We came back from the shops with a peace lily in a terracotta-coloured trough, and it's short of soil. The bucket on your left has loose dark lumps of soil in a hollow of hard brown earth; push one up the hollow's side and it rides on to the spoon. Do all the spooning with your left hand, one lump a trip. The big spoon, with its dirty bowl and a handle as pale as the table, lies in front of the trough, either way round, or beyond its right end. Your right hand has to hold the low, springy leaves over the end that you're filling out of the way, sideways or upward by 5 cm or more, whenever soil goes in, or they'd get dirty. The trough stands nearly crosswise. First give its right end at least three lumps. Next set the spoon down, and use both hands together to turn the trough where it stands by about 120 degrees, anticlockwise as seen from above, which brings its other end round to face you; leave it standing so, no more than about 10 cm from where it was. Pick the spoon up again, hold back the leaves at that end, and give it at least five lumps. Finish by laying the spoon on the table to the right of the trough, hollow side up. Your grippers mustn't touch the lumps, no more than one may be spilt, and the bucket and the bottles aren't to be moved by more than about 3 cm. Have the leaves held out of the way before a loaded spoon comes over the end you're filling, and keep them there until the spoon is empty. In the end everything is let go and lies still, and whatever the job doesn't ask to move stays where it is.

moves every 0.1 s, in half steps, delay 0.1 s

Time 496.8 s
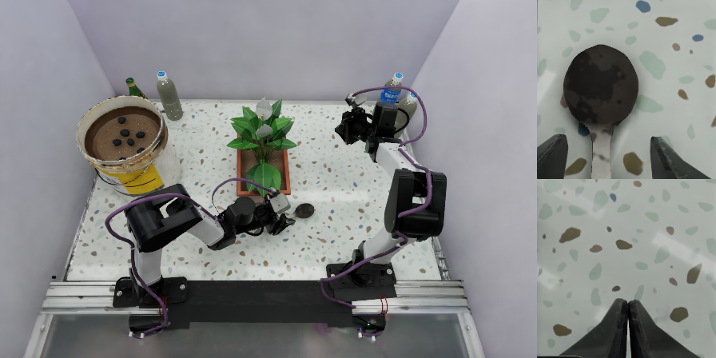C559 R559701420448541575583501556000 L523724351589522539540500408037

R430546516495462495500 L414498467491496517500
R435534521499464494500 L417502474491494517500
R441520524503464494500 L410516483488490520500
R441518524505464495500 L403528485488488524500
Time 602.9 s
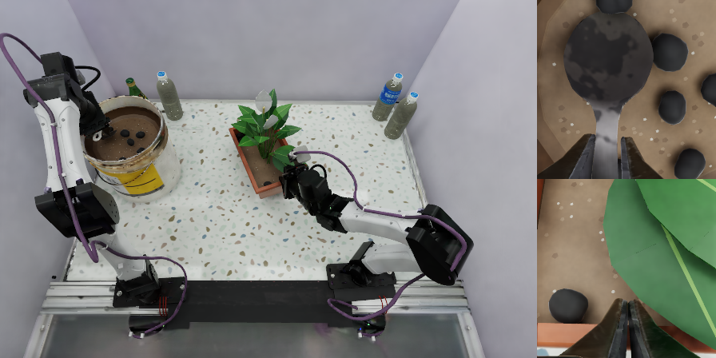C559 R514709378456534583589513543000 L390674388482587546585491551012

R502508498 L483500526
R502508498 L483500526
R502508498 L489502518502498500490
R502508498 L492500511
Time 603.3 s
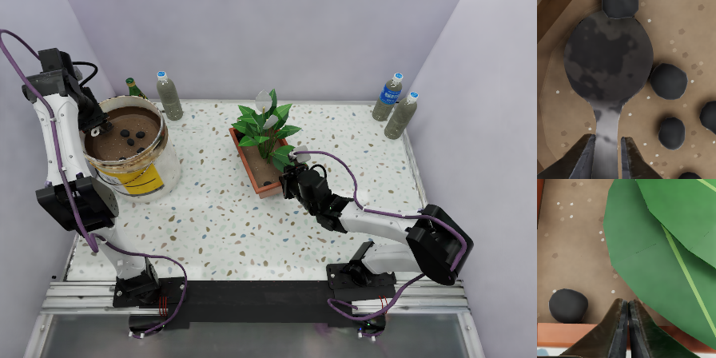C559 R514709378456534583589513543000 L387674392481586547585490552012

R502508498 L493498507502496500490
R502508498 L490496509
R502508498 L488496510504496503490
R502508498 L486496510
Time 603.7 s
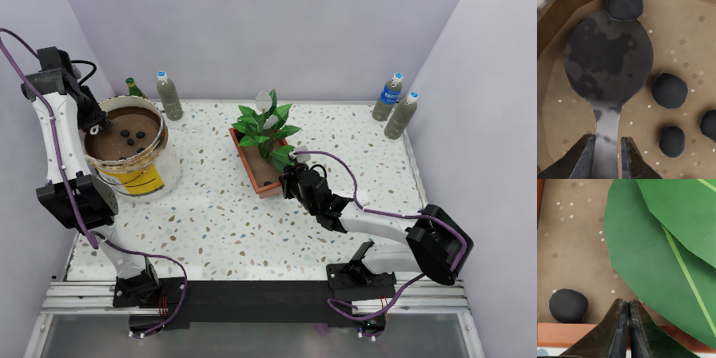C559 R514709378456534583589513543000 L386674393480586548585490552012

R502508498 L486496508
R502508498 L488496508
R502508498 L493496507
R502508498 L497500504
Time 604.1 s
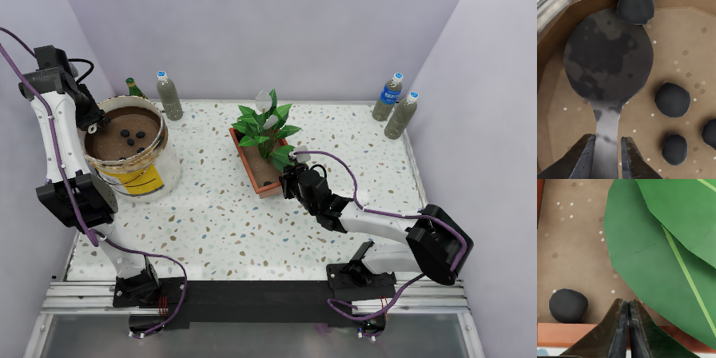C559 R514709378455534583589513543000 L385673394480585548584490553012

R502508498 L497498504
R502508498
R502508498
R502508498
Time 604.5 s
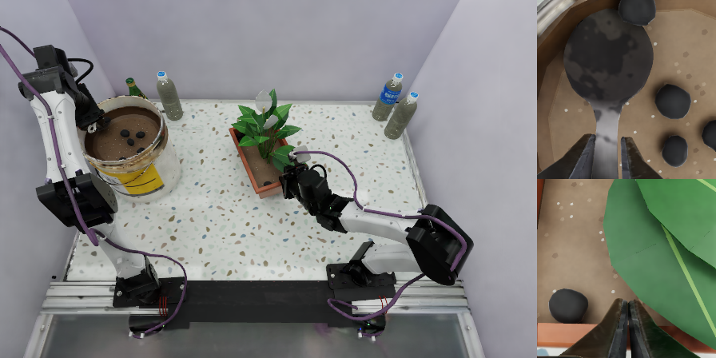C559 R514709378455534583589513543000 L385673394480585548584490553012

R502508498
R502508498
R502508498 L500496502502498500490
R502508498 L500492502504498501490
R502508498 L500488502
R502508498 L498486502506498501490
R502508498 L498478502508498503490
R502508498 L496478499508498503490
